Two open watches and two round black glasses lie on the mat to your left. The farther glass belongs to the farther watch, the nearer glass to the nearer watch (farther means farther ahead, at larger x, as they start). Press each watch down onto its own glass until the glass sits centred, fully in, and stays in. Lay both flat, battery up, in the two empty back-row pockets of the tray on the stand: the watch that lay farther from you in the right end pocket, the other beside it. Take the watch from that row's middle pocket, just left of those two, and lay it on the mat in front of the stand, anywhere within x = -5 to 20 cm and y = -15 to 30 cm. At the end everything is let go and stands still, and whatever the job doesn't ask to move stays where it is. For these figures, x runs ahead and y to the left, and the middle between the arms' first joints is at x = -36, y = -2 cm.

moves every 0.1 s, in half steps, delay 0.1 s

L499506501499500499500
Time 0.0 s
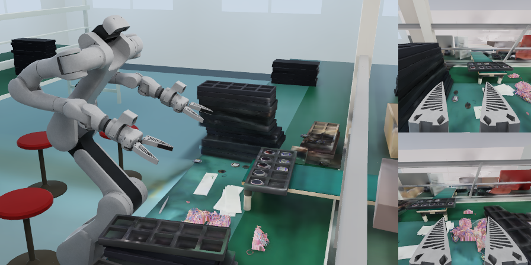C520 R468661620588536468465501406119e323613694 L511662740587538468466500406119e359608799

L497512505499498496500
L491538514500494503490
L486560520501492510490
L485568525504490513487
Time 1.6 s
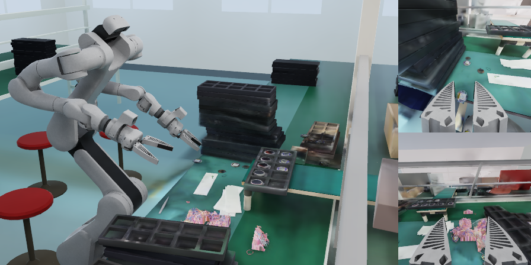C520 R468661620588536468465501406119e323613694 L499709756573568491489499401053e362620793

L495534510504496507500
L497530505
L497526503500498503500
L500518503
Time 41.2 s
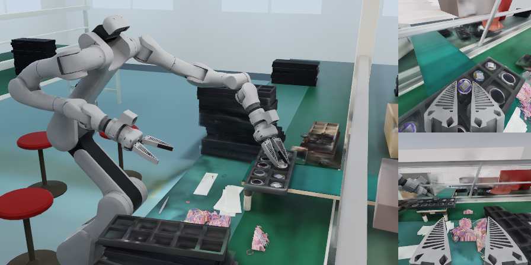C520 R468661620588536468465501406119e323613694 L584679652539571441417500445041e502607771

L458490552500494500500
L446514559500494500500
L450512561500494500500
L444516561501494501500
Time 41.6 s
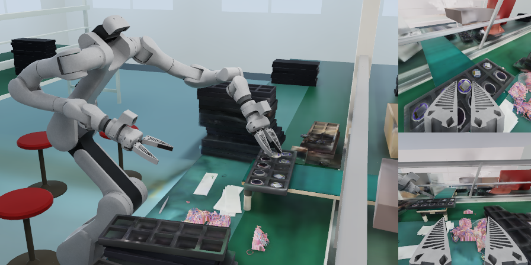C520 R468661620588536468465501406119e323613694 L576676662543569442420500441041e497612783

L447512561500494500500
L444514558500494500500
L446514559500494500500
L446516557500494500500
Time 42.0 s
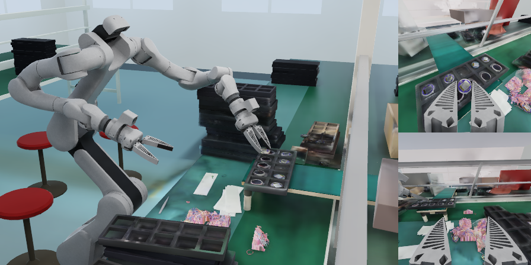C520 R468661620588536468465501406119e323613694 L566676673547568443423500437041e488617795

L446516557500492500500
L447522555499492501500
L446530554499490501500
L449540551501488501500
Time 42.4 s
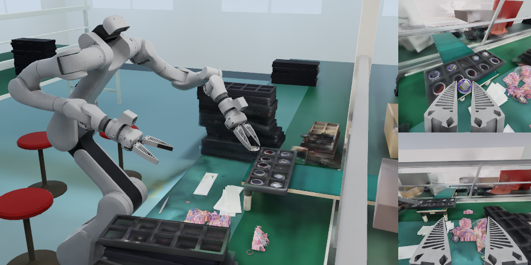C520 R468661620588536468465501406119e323613694 L558678683550567445426500433041e480620804

L451548547503490503500
L457554542501488504500
L463560536500488503500
L467564529501488504500
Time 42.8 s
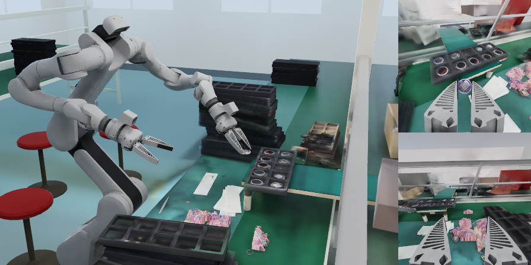C520 R468661620588536468465501406119e323613694 L549688692554568450433500426041e470623811

L474566528503486503500
L479568522503486503500
L481570517501486504500
L483568518500486503500
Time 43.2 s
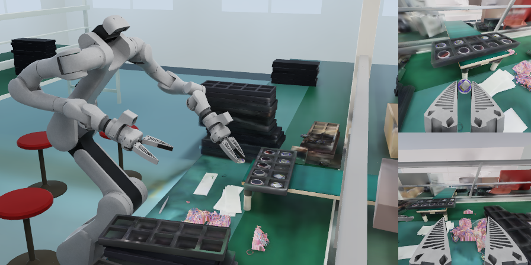C520 R468661620588536468465501406119e323613694 L546702697558570457440500420041e464628811

L482568516503486503500
L485564516503488503500
L489552512500490503500
L491544511500492503500e475528490
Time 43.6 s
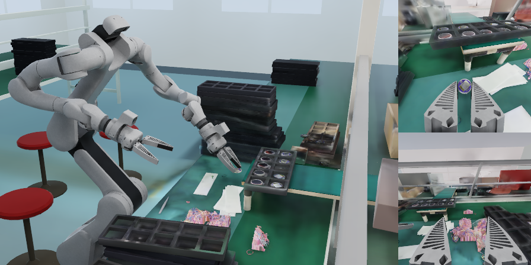C520 R468661620588536468465501406119e323613694 L543713700560571462446500416041e460633809

L493536507e479524489
L491530502500496503500
L496524501
L499518501
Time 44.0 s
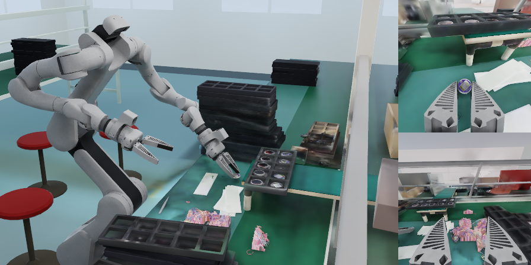C520 R468661620588536468465501406119e323613694 L542720701560572465449500414041e457637808

L499514501
L499510501
L500510500
L500510500
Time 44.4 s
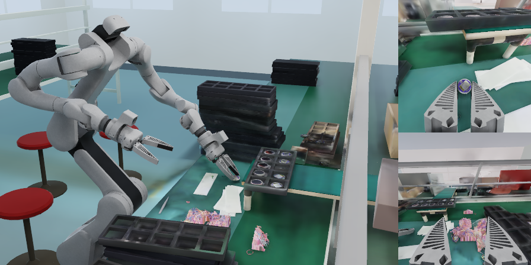C520 R468661620588536468465501406119e323613694 L542723702560572465450500414041e457638807

L499510499
L500510497
L500508500
L501502499500498500514
